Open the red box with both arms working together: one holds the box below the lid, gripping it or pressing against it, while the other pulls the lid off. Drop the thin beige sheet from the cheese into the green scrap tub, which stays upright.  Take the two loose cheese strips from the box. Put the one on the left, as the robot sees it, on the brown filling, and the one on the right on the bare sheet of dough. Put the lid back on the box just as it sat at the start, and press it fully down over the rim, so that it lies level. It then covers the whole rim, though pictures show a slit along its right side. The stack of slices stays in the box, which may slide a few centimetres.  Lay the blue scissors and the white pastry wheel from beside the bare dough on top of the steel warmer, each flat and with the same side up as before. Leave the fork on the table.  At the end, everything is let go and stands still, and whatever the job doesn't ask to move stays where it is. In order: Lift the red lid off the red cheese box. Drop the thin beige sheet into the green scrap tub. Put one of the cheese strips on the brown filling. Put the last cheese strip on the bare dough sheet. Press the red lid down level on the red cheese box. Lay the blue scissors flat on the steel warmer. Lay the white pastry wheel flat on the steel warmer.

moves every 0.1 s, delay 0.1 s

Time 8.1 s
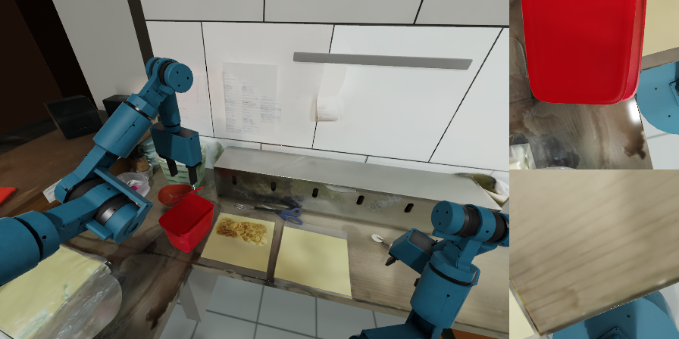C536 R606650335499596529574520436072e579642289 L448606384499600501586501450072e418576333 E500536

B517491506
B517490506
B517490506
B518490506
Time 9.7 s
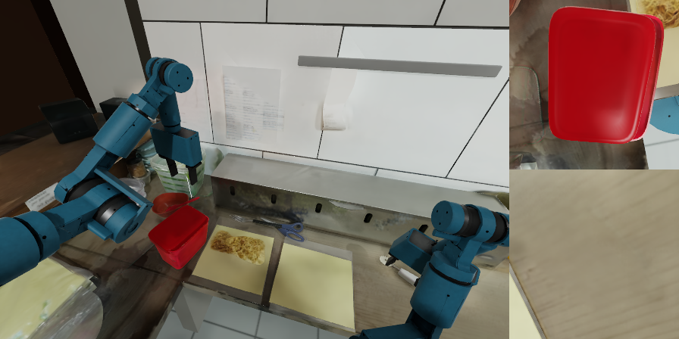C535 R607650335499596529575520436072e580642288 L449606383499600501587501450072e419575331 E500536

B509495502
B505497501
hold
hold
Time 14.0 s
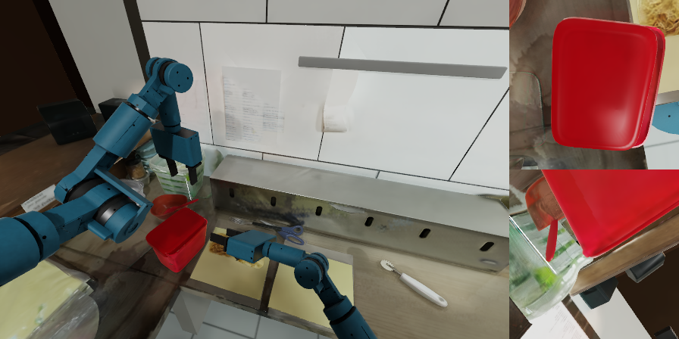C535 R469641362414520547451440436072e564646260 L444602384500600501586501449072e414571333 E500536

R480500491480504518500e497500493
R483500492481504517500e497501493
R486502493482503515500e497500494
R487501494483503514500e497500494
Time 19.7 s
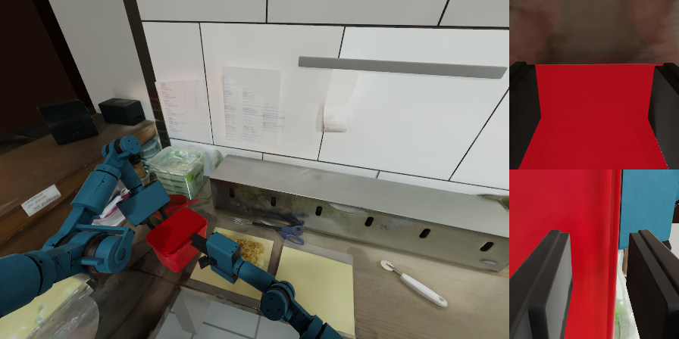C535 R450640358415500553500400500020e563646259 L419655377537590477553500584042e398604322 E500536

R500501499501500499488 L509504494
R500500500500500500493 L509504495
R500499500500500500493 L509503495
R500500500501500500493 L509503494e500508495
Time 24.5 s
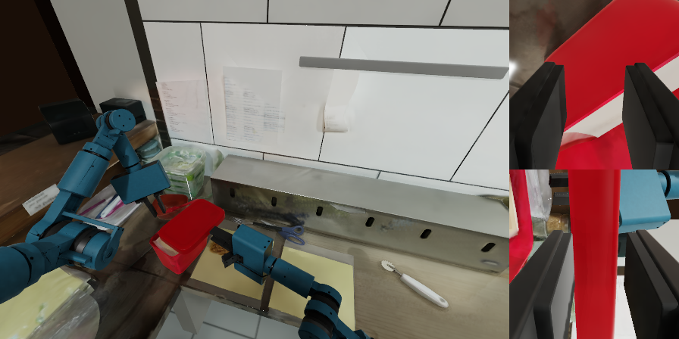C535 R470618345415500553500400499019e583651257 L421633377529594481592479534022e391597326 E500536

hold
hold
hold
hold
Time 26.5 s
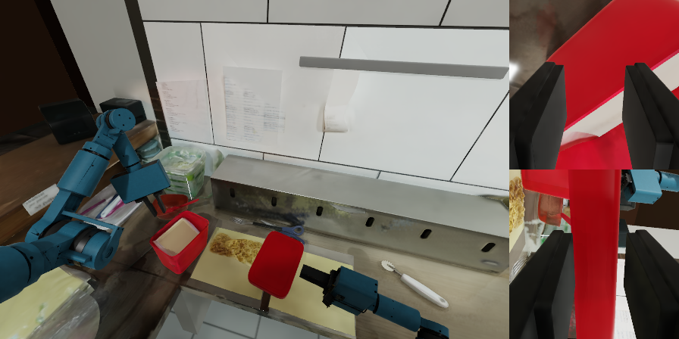C535 R533640329409495541500401486019e657628248 L421632377528594482592479533022e391596326 E500536

R566501469497495498490e548444482
R564496469496495498490e541443481
R559491470495496498490e534444481
R552489473496497499490e527447483
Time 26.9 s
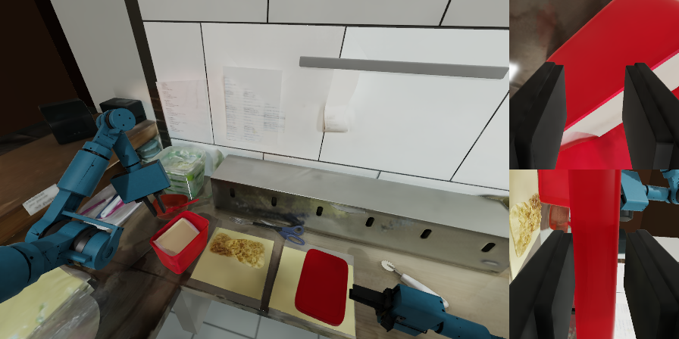C535 R561638315406497534500400492019e676605239 L421632377528594482592479533022e391596326 E500536

R546487475496497499490e520452486
R538487479496498499490e515457487
R530488483497499499490e510466489
R521491488e507475492
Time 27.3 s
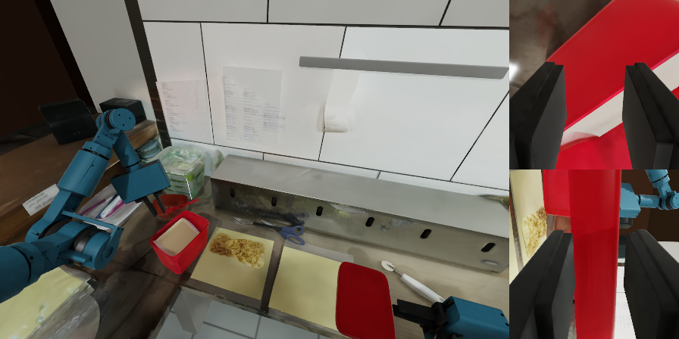C535 R579632304405500530500400497019e685586233 L421632377528594482592479533022e391596326 E500536

R512495493499499500490e503486496
R505499497e501495499
hold
hold
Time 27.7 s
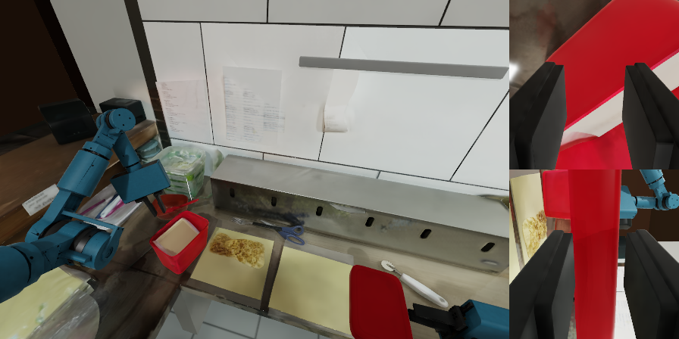C535 R583630301404500529500400499019e686580231 L421632377528594482592479533022e391596326 E500536

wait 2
L500500500501502500500e500500500
L501500499502505500500e500500500
L502500499502508501500e502500501
L503500499503512502500e504499501
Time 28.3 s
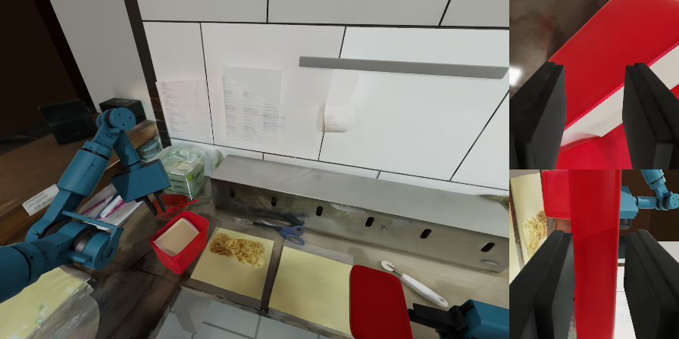C535 R583630301404500529500400499019e686580232 L421632377527595482594478528022e392596326 E500536

L504500498505515503500e505500501
L506499498506518504500e505500501
L507499497506522504500e506499501
L508499497505524504500e508499501
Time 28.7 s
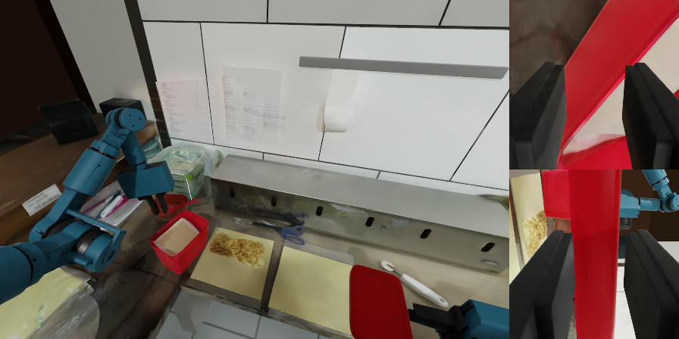C535 R583630301404500529500400499019e686580232 L423631377518597484598482502022e393596327 E500536

L509499497505526505500e509499501
L509499497506529505500e509500501
L510498497506530505500e509500501
L512498496505531506500e510500501
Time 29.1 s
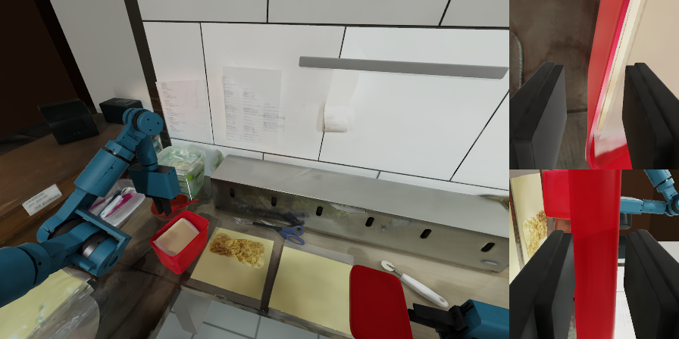C535 R583630301404500529500400499019e686580232 L426631376505599487591490459022e397595328 E500536

L512498496504533507500e511499501
L513497496503533507500e511499501
L513496496503533507500e511499501
L513496496502533507500e511500500
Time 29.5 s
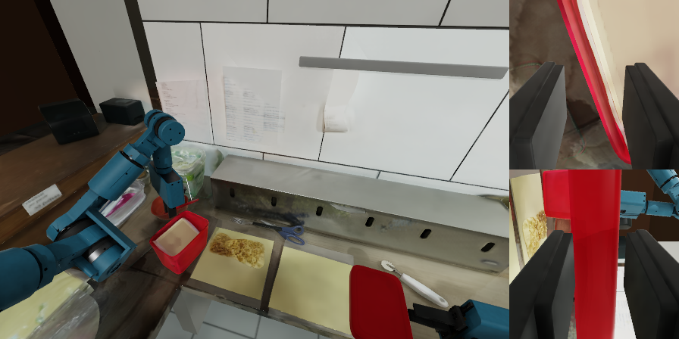C535 R583630301404500529500400499019e686580232 L432629374490599495560502420022e402595328 E500536

L514496495501533507500e512499500
L514496495501532508500e511499500
L514496495500530508500e511499500
L514496495499529508500e511499500
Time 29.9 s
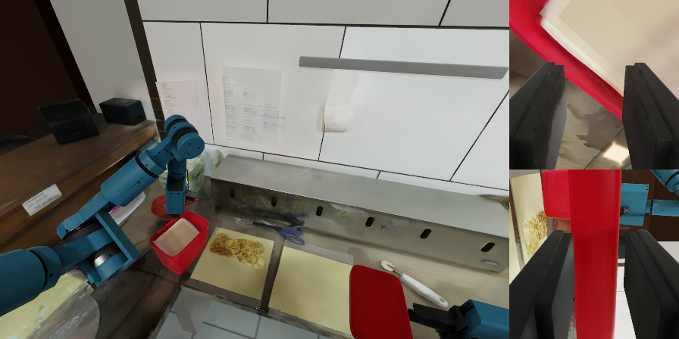C535 R583630301404500529500400499019e686580232 L437627372478597505513508401022e406594328 E500536

L513496495499528507500e510500500
L512496495499525507500e508500499
L512497496499522507500e508499500
L510497496499520506500e507500499
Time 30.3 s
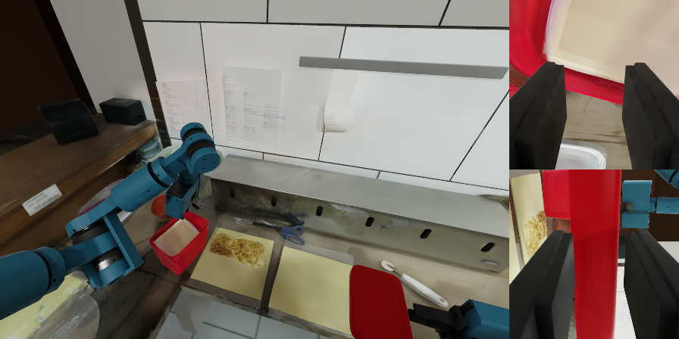C535 R583630301404500529500400499019e686580232 L443626370470594514472505404022e411594328 E500536

L508497496499517506500e506500499
L507498497500513505500e505500500
L505499498500509503500e503500500
L503500498499505502500e502500500
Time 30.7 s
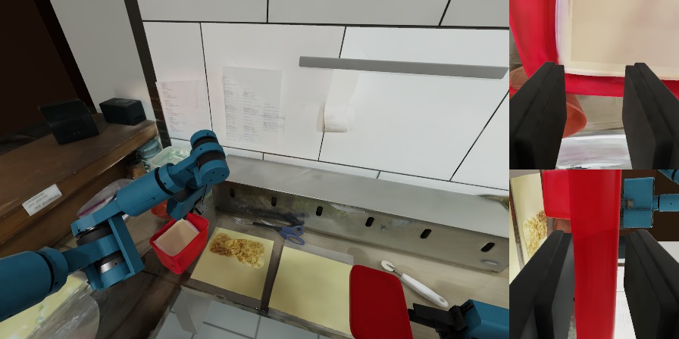C535 R583630301404500529500400499019e686580232 L446624368467592520450501413022e413594328 E500536

Le501500500
hold
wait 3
L500505503
L500510506500501500500
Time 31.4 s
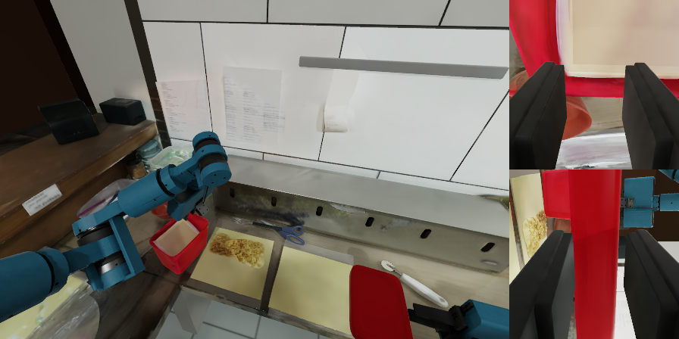C535 R583630301404500529500400499019e686580232 L447625368466592521447500415022e413594328 E500536

L500511506
L499511506500501500500
L499511506
L499512507500501500500
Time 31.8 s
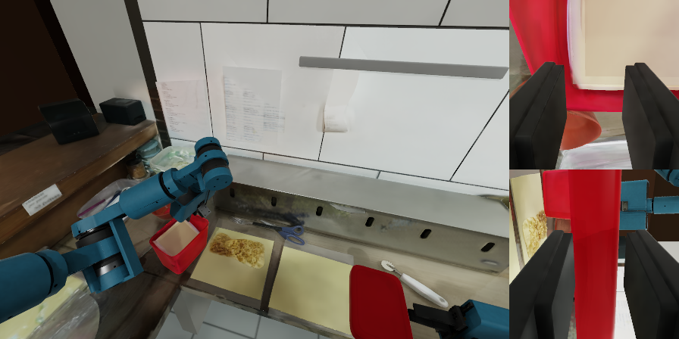C535 R583630301404500529500400499019e686580232 L447629371467592522446501416022e413595327 E500536

L500511506e502510495
L499511505500501500500e503511495
L499513504
L497512504
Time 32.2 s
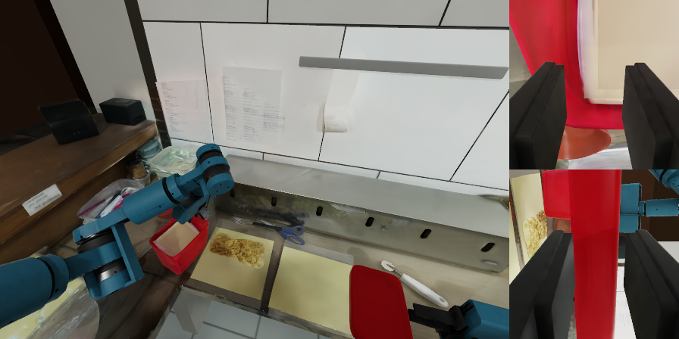C535 R583630301404500529500400499019e686580232 L447634374467592523444501417022e412598326 E500536

L496512504
L496512503
L496512502e501513494
L495512502e502514493
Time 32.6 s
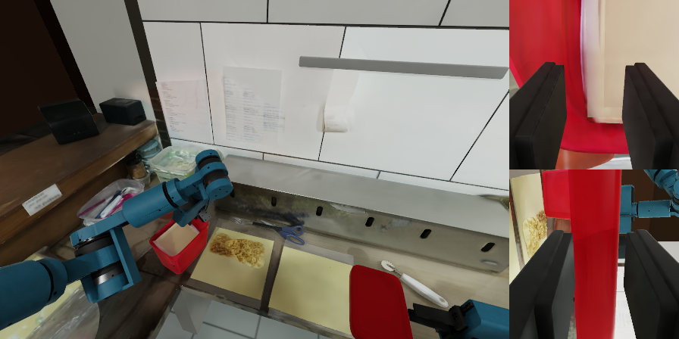C535 R583630301404500529500400499019e686580232 L445639375467592523444501417022e411601325 E500536

L497513501
L496513502
L496511503
L496510502
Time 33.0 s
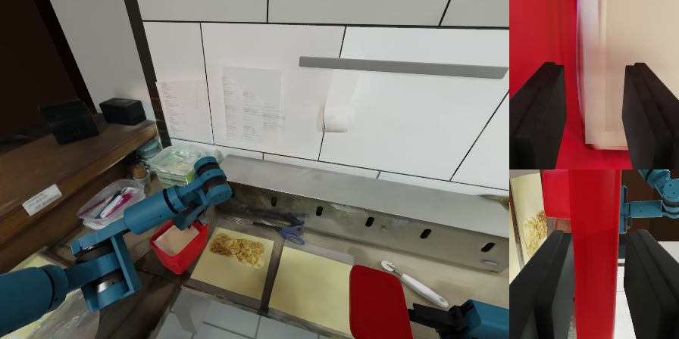C535 R583630301404500529500400499019e686580232 L444644376468592523445501417022e411605323 E500536

L497507501e502508495
L498504501e504508495
L500503500500501500479
L500501499500501500479
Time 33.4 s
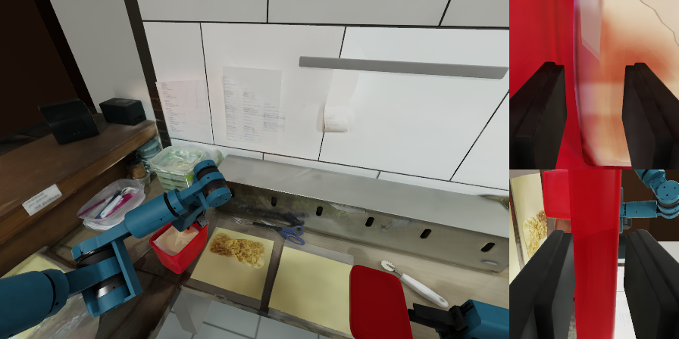C535 R583630301404500529500400499019e686580232 L443647377467592523444501417015e411607322 E500536

L500500499500500500492
L500500500500500500493
L500500500500500500493
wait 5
L500499500
L500497500
L500493500
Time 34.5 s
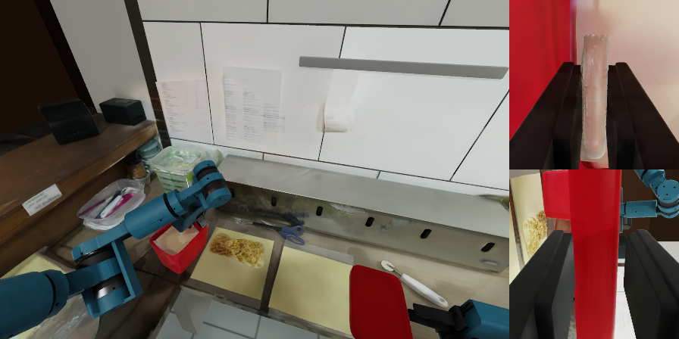C535 R583630301404500529500400499019e686580232 L443647377467592523444501417008e411607322 E500536

L500489500
L500487501
L500487501
L500487500
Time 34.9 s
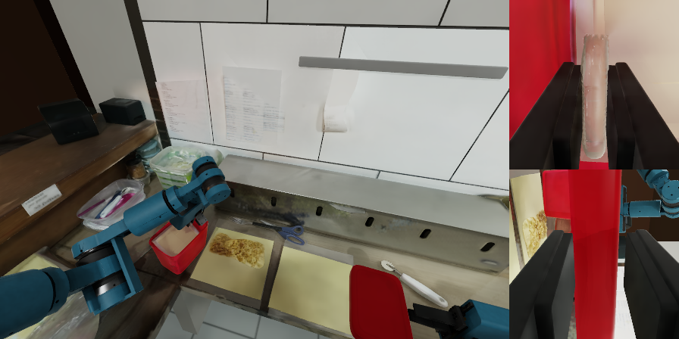C535 R583630301404500529500400499019e686580232 L442643377467592522444500417008e411606323 E500536

L500487501
L501488501
L501488500
L500487500
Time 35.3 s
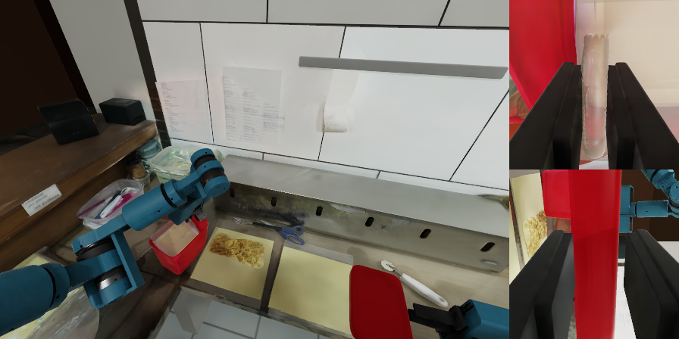C535 R583630301404500529500400499019e686580232 L442638377467592522444500417008e412603324 E500536

L500487501
L500487501
L500487501
L500487501
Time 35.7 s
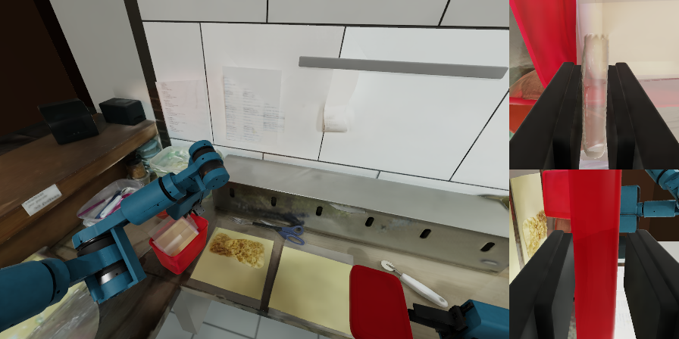C535 R583630301404500529500400499019e686580232 L442633377467592522444500417008e412600325 E500536

L501487501
L501488500
L500487500
L500492500
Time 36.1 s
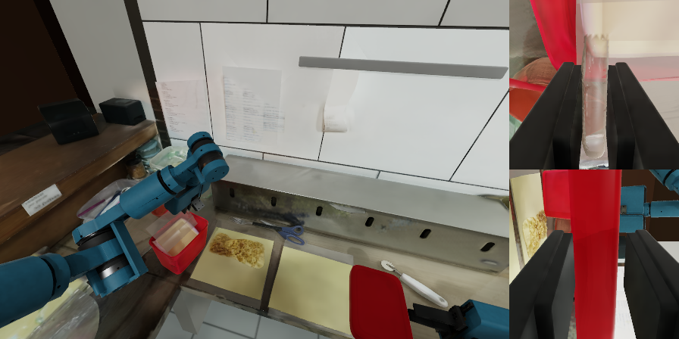C535 R583630301404500529500400499019e686580232 L442627377467592522444500417008e413597326 E500536

L501498501
hold
hold
hold
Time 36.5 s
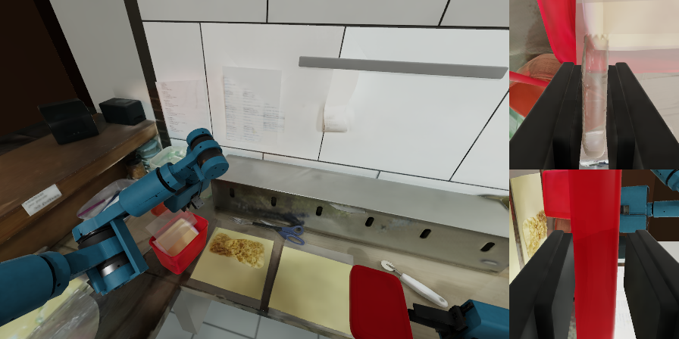C535 R583630301404500529500400499019e686580232 L442626377467592523444500417008e413596327 E500536

hold
L500500503500498498493e499499501
L500499514503494494493e496497502
L499498528506489489493e491494503
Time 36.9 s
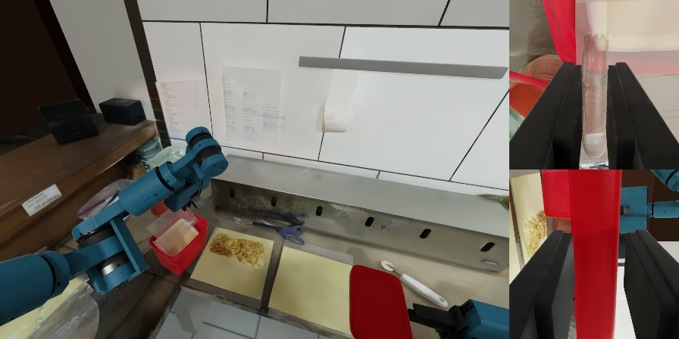C535 R583630301404500529500400499019e686580232 L442626379469592523446503416008e413596327 E500536

L496495540509485484493e487492504
L492490551511481481493e484490505
L488485559513477478493e482487505
L483477565514475475493e480486505
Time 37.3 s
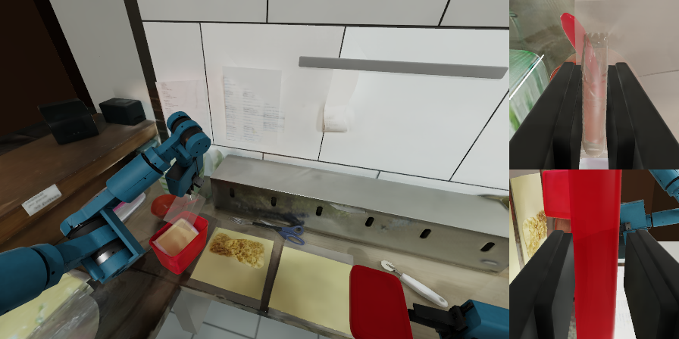C535 R583630301404500529500400499019e686580232 L441623398488594531473527408008e407592329 E500536

L475471568515475474493e480486505
L469466567515474473493e480486504
L464463562514475474493e481486503
L461460556514478476493e483487502
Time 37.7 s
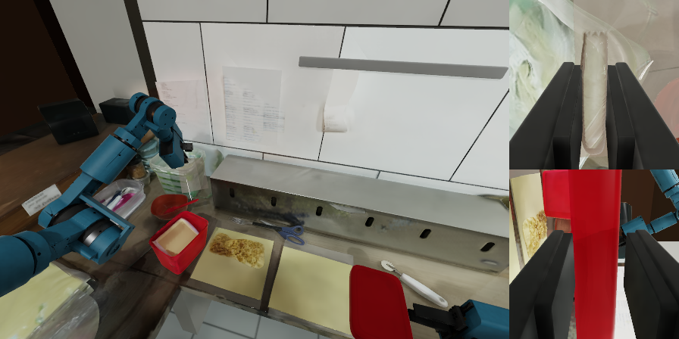C535 R583630301404500529500400499019e686580232 L431610428510585552525548416008e399586331 E500536

L461462548513481478493e484489501
L464468537510484481493e487491501
L471475526508488486493e491493500
L482485514505493493493e494496500
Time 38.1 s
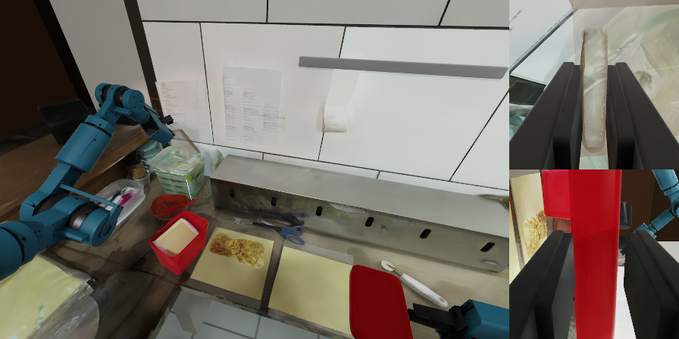C535 R583630301404500529500400499019e686580232 L416595448518570569561547437008e393581331 E500536

L494496504501498498493e498498500
hold
hold
hold
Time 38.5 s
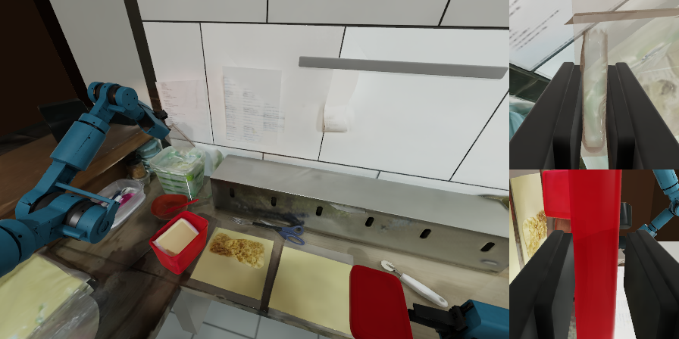C535 R583630301404500529500400499019e686580232 L413592450518567572566546440008e392581331 E500536

hold
hold
hold
hold
